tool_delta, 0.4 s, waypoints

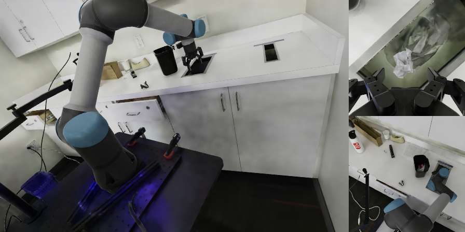R 34 344 1102, 5 99 13, 89 -10 45, 80. Camera 371, -16 51 84, 95 30 0

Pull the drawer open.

R501501500500500500505
